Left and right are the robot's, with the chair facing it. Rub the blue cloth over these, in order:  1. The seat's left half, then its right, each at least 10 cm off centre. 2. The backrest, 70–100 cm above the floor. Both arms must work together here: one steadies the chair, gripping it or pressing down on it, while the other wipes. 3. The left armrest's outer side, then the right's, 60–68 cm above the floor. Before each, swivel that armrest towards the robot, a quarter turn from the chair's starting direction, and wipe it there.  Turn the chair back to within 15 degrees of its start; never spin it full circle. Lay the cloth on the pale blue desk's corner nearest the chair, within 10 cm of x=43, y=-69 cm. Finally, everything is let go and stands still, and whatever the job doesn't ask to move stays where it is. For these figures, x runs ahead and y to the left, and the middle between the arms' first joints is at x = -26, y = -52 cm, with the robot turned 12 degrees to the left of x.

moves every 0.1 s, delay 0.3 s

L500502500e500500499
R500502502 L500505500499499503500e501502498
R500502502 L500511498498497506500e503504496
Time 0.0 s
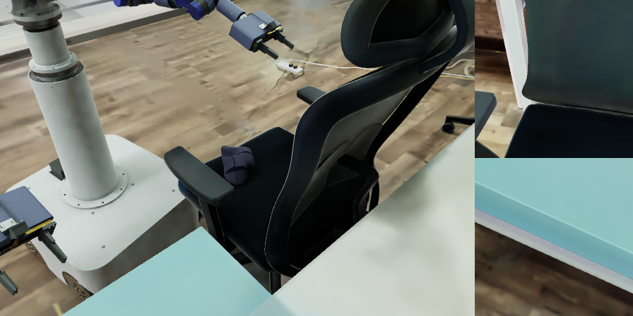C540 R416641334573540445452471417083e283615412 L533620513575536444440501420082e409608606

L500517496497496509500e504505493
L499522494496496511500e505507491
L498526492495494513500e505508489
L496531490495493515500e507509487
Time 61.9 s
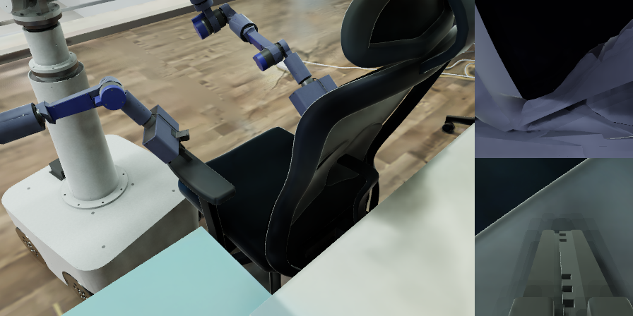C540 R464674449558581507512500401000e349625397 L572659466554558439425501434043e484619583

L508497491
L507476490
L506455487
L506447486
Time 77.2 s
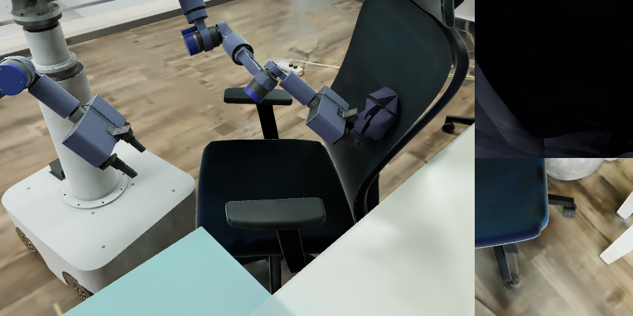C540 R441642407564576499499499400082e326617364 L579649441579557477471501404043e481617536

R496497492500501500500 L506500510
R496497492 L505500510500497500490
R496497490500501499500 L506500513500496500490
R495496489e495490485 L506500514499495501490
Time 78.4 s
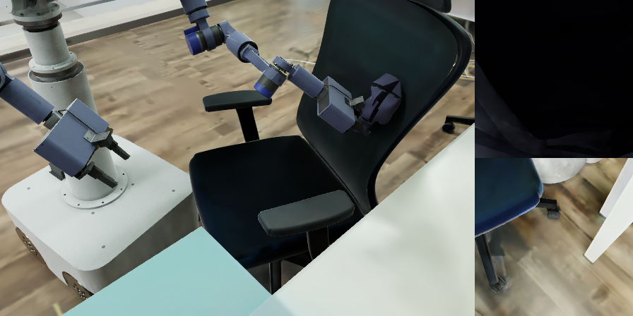C540 R435637394566575495495499400082e318608351 L586649457581557489487501401043e483618540

R495496489500501499500 L504500516500495500490
R495496489 L503500515499495500490
R495496488500501499500 L503500515499495500490
R495496489 L503501515500496500490
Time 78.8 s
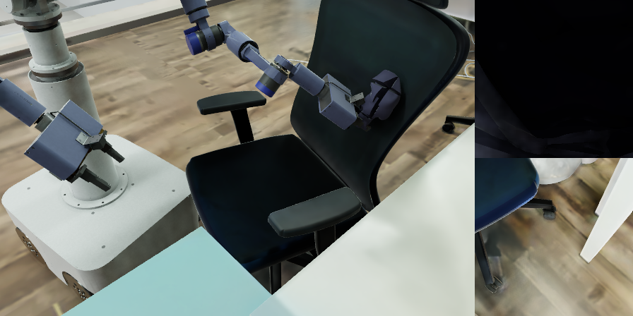C540 R433635389568574494493499400082e315603345 L587649463582558494492501400043e482618541

R496497493 L503501511
R496497492500501500500 L502500511499497500490
R495496490500502499500 L501500514499495500490
R495496489e495482486 L500500516500495500490
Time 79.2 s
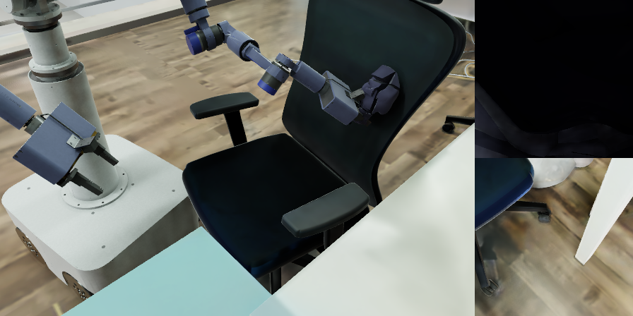C540 R432633386568573494493499400082e312599342 L589649468582557498497501400043e482619543

R495496489e495480484 L500500516500495500490
R495496488499501500500 L501500515499495500490
R495496489500502499500 L501500515499496500490
R495496489 L501501516500496500490
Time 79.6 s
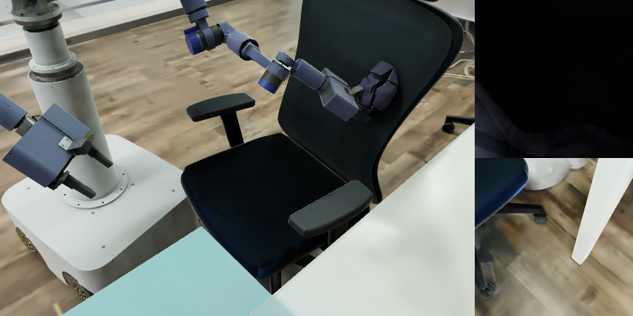C540 R430632382569572493491499400082e309593338 L589648473582557502502501400043e482620544

R496497492 L501501512500496500490
R496497492500501500500 L497495502
R496497491 L494491496
R495497490499501499500e495480489 L494490495
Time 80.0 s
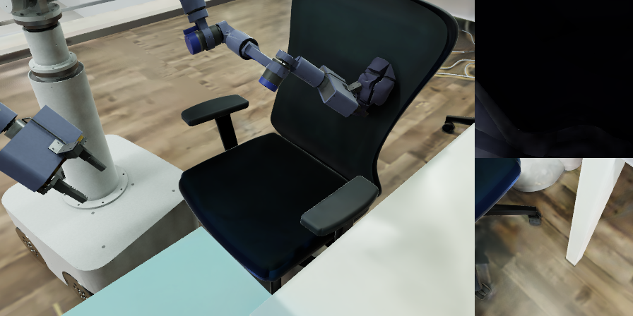C540 R428630377569572492489499401082e306587334 L589648478582557507508501400043e481620546

R495496490e495479489 L493490494
R495496490500501499500 L493489494
R495496490 L493489494
R495496489 L494489494
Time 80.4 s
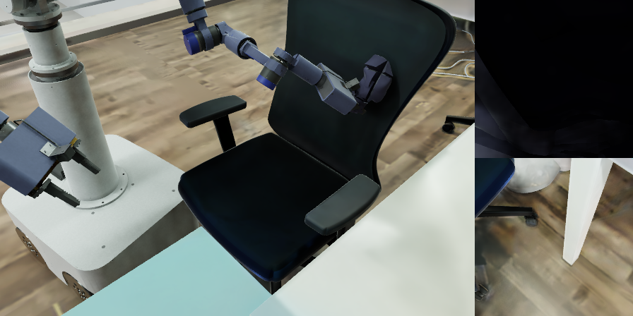C540 R426629373570571491488499401082e303580330 L586646478581558509510501401043e480620544

R496496490499501500500 L494490494
R498498494 L496494497
L496495497
Re501493496 L495493496
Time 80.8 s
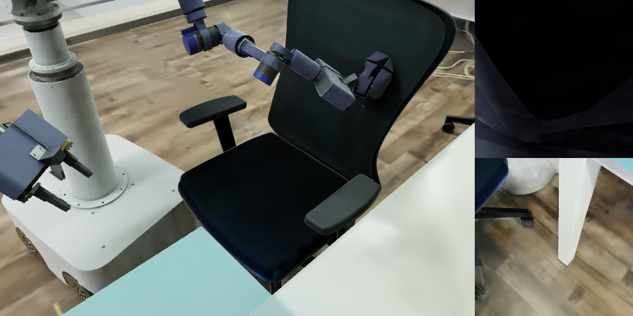C540 R424627369570571490486499401082e301574327 L584641476581558509510501401043e480620542

Re502493496 L495493495
L496493496
L497494497
L497494497
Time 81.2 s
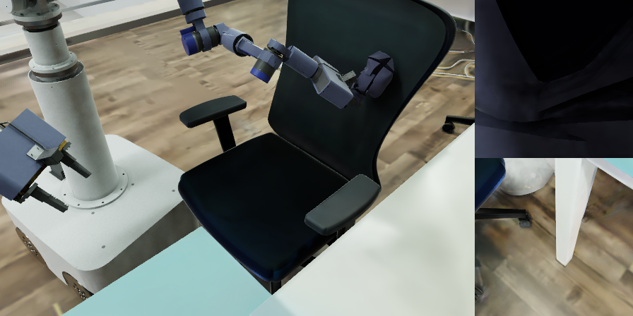C540 R424627369570571490486499401082e301572327 L582639474581558509510501401043e479620541

L497495497
L497496498
L497496498
Re501494497 L498496498
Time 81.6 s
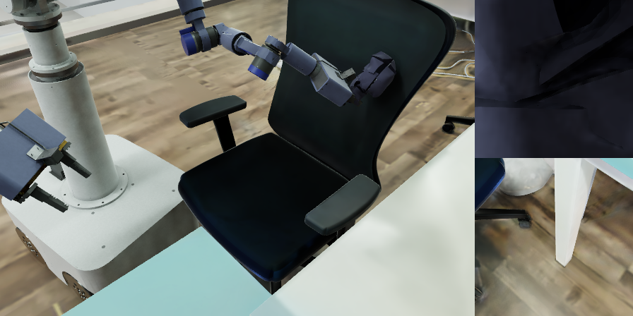C540 R424627369570571490486499401082e301572326 L581636473581558509510501401043e479619539

Re502493496 L498496498
L498497499
L498497499
L499497498
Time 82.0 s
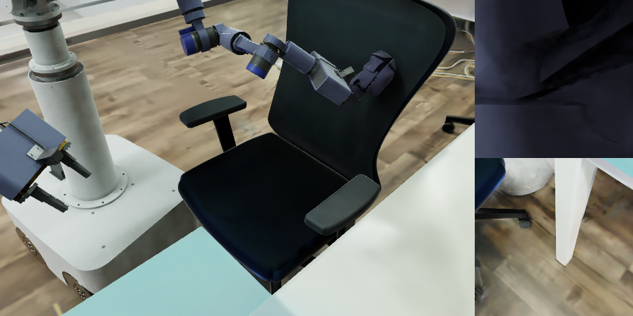C540 R424627369570571490486499401082e301571326 L579635472581558509510501401043e479619538

L499498498
L498497499
L498497499
L499498499
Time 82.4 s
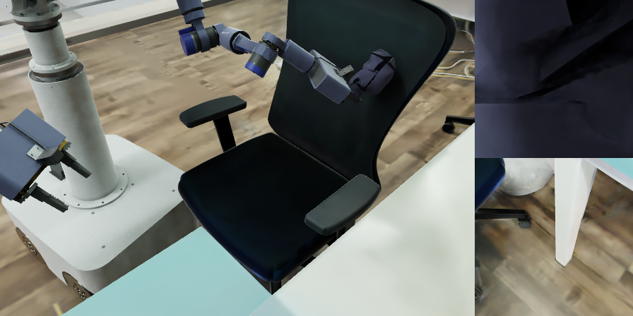C540 R424627369570571490486499401082e302571325 L579634471581558509510501401043e479619538

Re502493497 L499498499
Re502493496 L498497498
L498497498
L499497499
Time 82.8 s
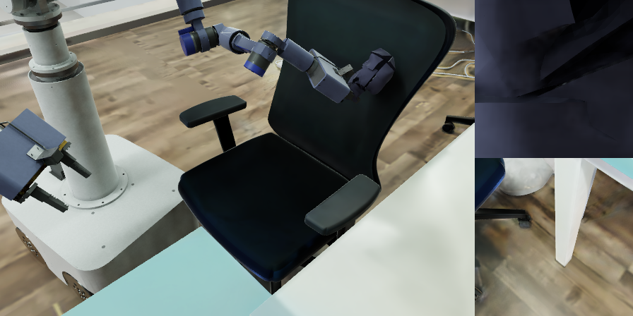C540 R424627369570571490486499401082e302570325 L578633471581558509510501401043e478619537

hold
hold
hold
hold
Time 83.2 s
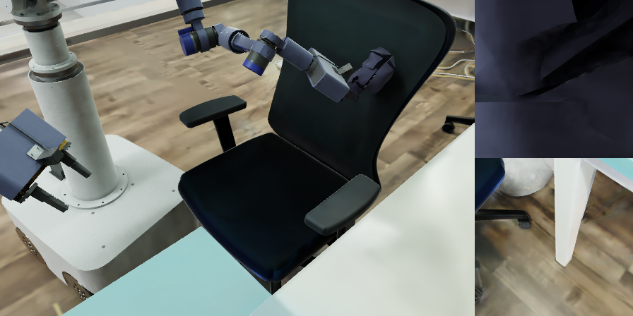C540 R424626369570570490486499401082e302569324 L577632470581558509510501401043e478618537

hold
L499500503500500499490e500502505
L497501510501500496490e500505515
L493502518504501492490e499508528
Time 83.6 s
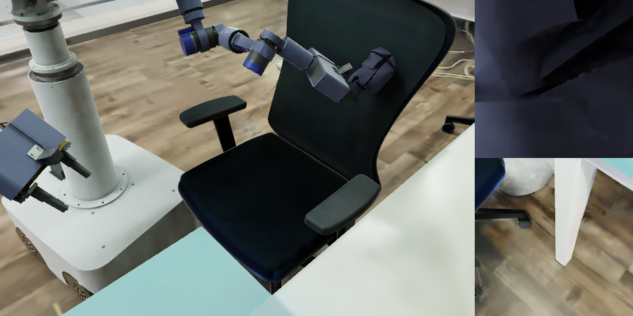C540 R424627369570571490486499401082e303569324 L577632470581558509510501401043e478619538

L486505525506503489490e499510542
L476510528507505487490e497510554
L463516529508508487490e495508564
L447524529508512488490e493503573
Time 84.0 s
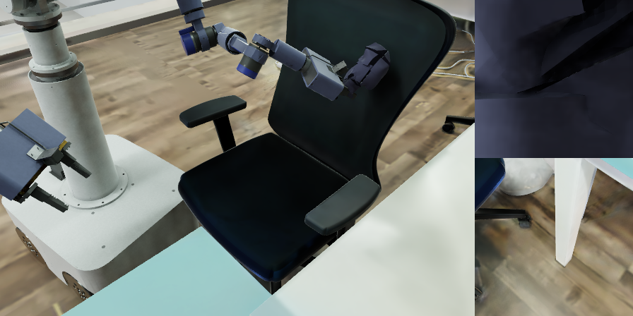C540 R424627369570571490486499401082e303569324 L575631475586550509509504400043e478620546

L430533531507516491490e490497579
L414540535506520495490e489490582
L399547542506522500490e488482582
L387548552506522506490e489474579
